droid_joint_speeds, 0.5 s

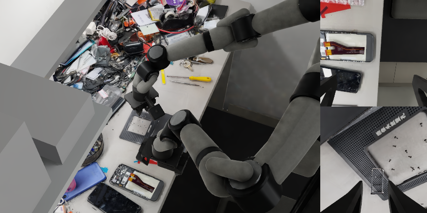R joints -43 0 -45 -46 -60 -27 -70, 524 -7 24, 0 -1 -100, 53 85 0, 30. L joints -62 68 -80 -121 1 43 -53, 348 229 139, 0 0 -100, -100 -2 0, 89. Camera 124 777 1217, 23 -55 -80, -92 -39 0

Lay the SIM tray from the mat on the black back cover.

[0.04, -0.06, 0.07, 0.10, -0.09, 0.01, 0.05, 0.68, 0.00, 0.00, 0.00, 0.00, 0.00, 0.00, 0.00, 0.00]
